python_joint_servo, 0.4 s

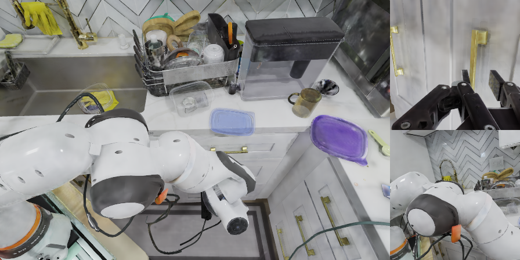R joints -42 69 1 -87 78 133 -59, 554 -308 -340, 57 46 -68, 53 42 73, 30. Camera 163 -448 569, 49 36 -79, 59 -81 0
arm.servo_j([-0.737, 1.210, 0.025, -1.517, 1.361, 2.316, -1.022])
arm.gripper.move(0.030)

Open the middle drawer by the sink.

arm.servo_j([-0.750, 1.221, 0.034, -1.502, 1.365, 2.305, -1.033])
